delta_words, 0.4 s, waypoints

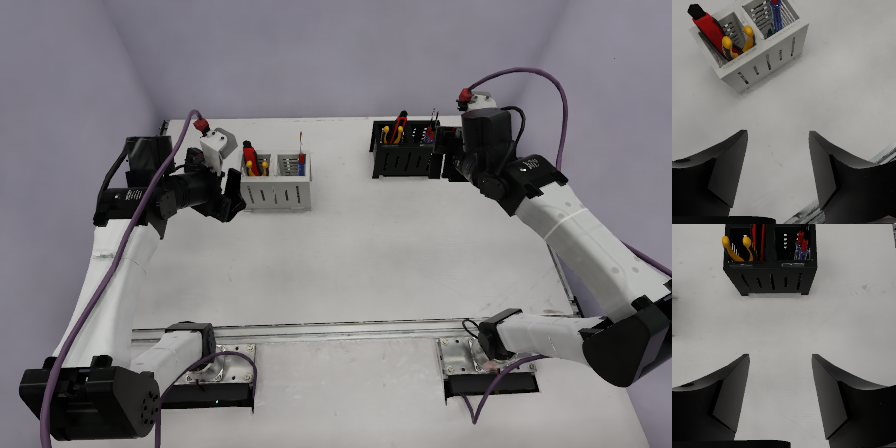R 246 583 517, -3 54 84, 100 2 2, 61. L -207 603 441, 45 59 67, 84 -2 -54, 60. Camera 858, 1 85 53, 100 -2 0

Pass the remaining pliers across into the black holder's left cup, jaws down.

R right 19 down 18 near 47 tipnear 8 ccw 1 tipright 2 close 1 L right 0 tipaway 0 open 1
